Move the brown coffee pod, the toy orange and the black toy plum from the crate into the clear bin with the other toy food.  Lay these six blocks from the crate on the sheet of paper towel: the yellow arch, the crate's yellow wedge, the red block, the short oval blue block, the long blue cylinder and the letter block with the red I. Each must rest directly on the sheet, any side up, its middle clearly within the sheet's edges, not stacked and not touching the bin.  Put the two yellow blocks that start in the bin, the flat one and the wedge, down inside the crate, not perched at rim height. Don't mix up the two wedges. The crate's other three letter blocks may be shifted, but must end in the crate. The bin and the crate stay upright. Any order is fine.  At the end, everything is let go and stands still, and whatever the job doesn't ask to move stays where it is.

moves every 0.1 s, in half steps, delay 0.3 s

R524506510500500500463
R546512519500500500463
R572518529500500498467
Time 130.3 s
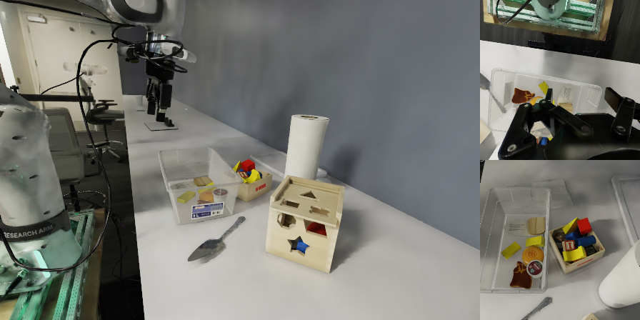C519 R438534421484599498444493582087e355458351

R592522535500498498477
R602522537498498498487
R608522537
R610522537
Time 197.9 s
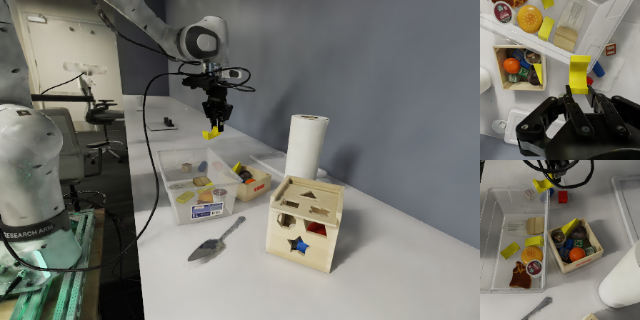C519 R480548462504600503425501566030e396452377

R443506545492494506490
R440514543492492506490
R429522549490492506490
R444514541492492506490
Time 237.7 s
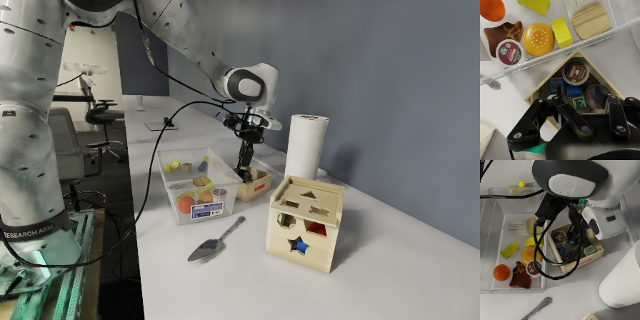C519 R502579438479598495494503600059e419462393

R488512500
R488512500
R488514500
R488512500
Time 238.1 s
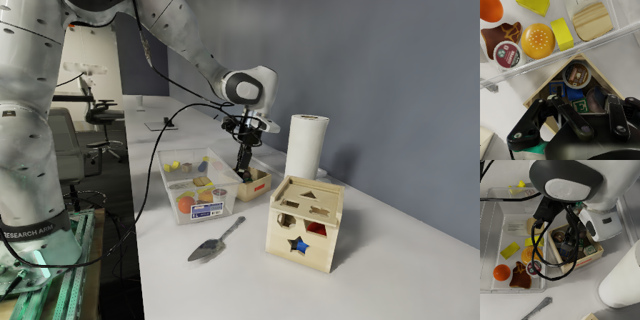C519 R501582438479598495494503600059e419462393

R488514500
R488514500
R488512500
R490508500
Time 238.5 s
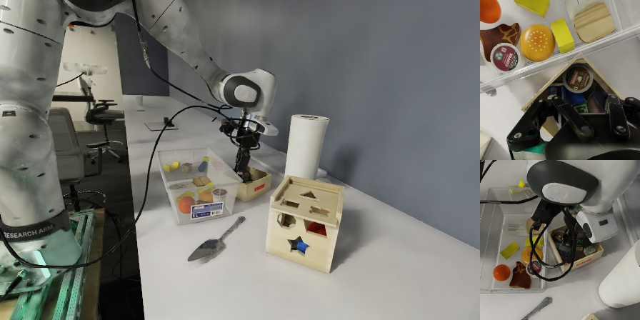C519 R499584437479598496494503600059e419462393

R492506500
R492502502
R494500502
R494500502
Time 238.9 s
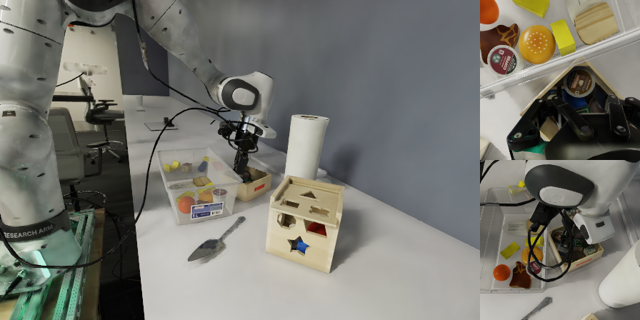C519 R498586437479598496494503600059e419462393

R496500502
R496500502
hold
R496500500
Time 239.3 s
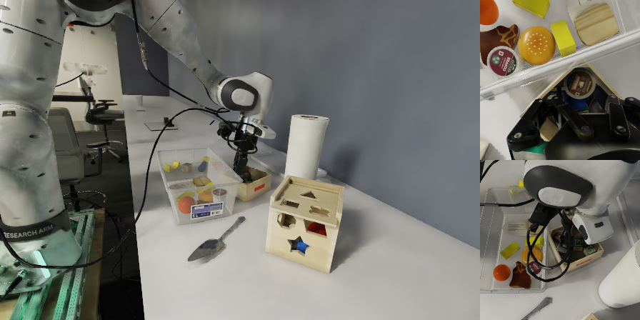C519 R498586437479598496494503600059e419462393

hold
R498500498500502500460
R498500496500502500460
R498500496500502500460
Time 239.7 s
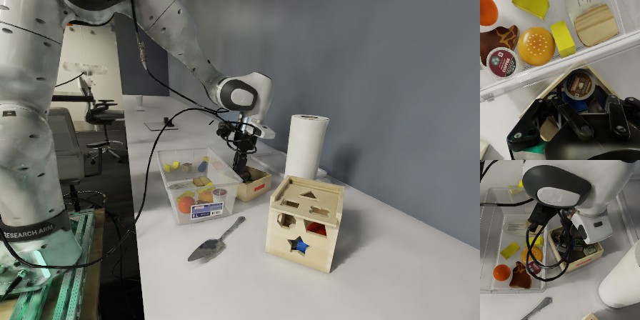C519 R497586437479598496493503600059e419462393

R498500496498500500460
R500502496498500500460
R502502498498500500460
R502502498498500500460
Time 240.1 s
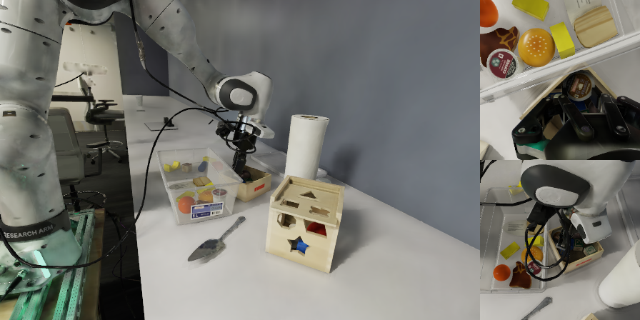C519 R497586437479598496494502600042e418461393

hold
hold
R502484498
R502466498
R508428500498496500490
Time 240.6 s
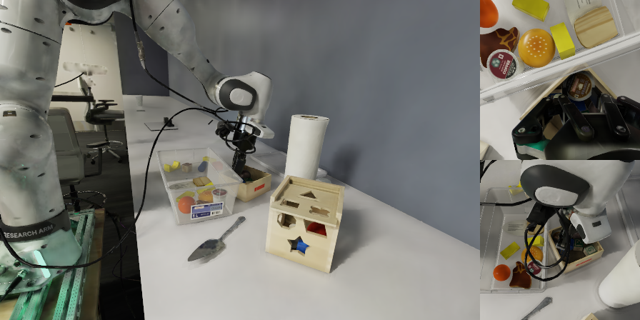C519 R497586437479598496494503600042e418461393

R512394502498490500490
R512360504498480500490
R512340504496472500490
R502332500496466502490
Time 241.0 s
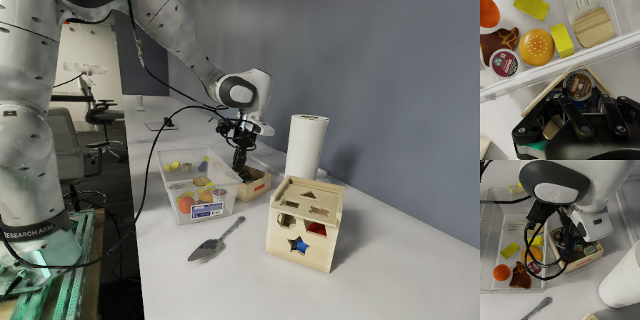C519 R497582437480598497493502600042e417460391

R494332496496464502490
R482338486496464502490
R472342478496464502490
R454352459494462502490
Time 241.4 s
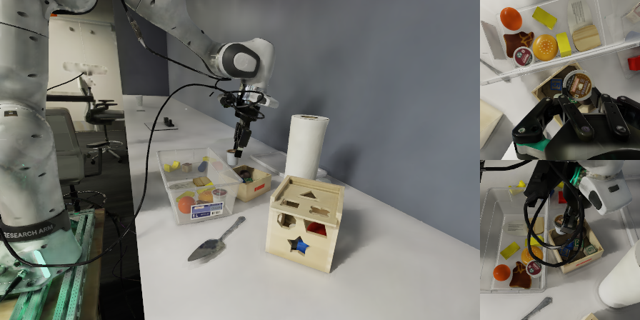C519 R499560439481598495481502598042e412457387

R443358445494462502490
R439394431494466502490
R439428421496470500490
R441458415496472500490
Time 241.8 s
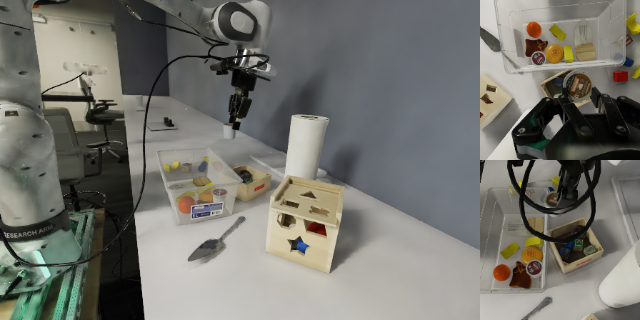C519 R494537436482598491465502594042e405454381

R453482433496480502490
R461510432496480502490
R469534428496480502490
R473550418496476500490
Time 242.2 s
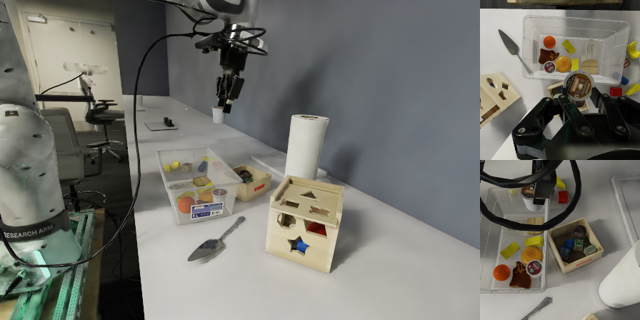C519 R486526427484598489452503588042e397451373

R483542436498482498490
R489550444500482496490
R493558450500480496490
R497572446500476496490
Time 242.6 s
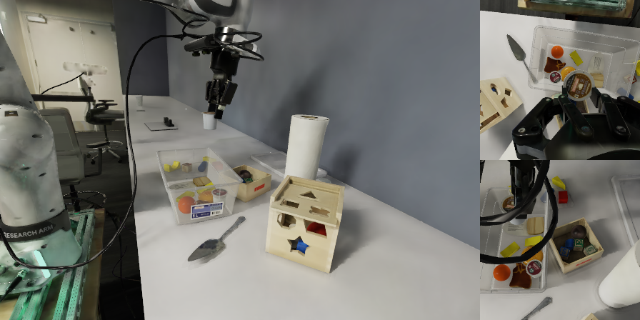C519 R481530417483597485445503583042e391451367

R499558454498480496490
R502562460500480496490
R504566464500480496490
R506576462500478494490
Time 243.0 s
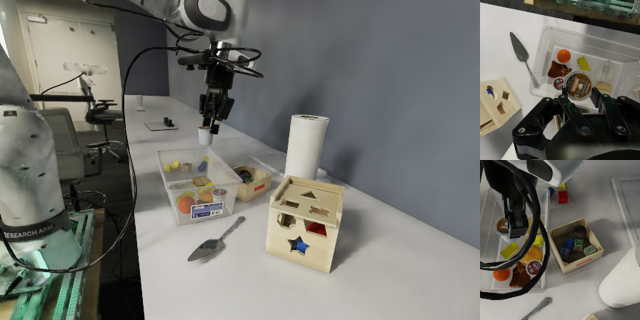C519 R479540411484597484438503578042e388450363

R506560468498482496490
R508564470498480496490
R510568474500480496490
R514580474500478496490
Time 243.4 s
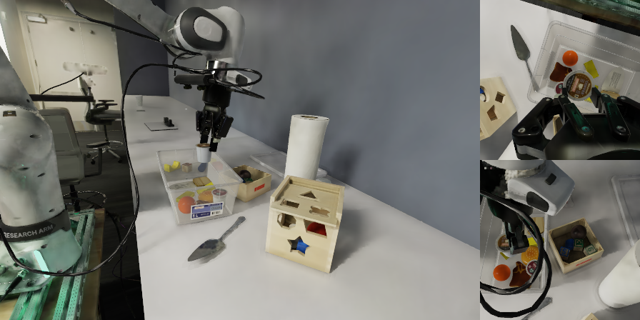C519 R478551406486598483431503572042e388451362

R514566478498482498490
R516566480498486498490
R518562484498490498490
R520558486498494496490
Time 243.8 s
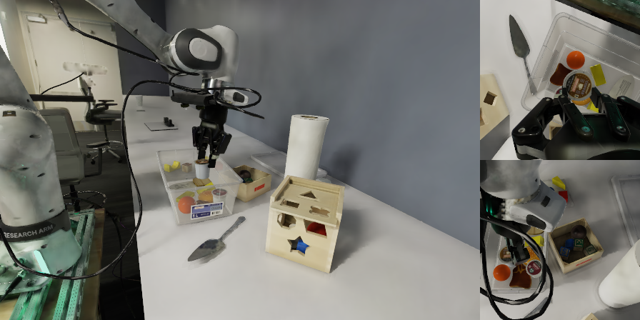C519 R478562404488598483425503566042e389451363

R520552486496494498490
R520542486496496498490
R520534488
R520528488
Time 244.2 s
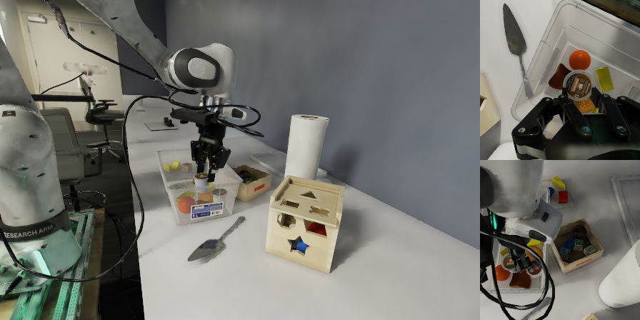C519 R477572403489598483423503564042e391451365

R520524488
R520520488
R520520488
R518520488
